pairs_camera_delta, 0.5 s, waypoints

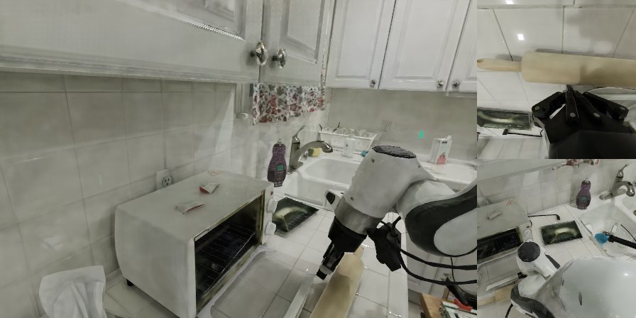R 208 284 604, -27 87 42, -55 22 -80, 0. Camera 471, 4 -96 -29

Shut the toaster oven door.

position x=+2 y=+0 z=-1 rotation rx=-0.2 ry=+0.0 rz=-0.2 grip=+1
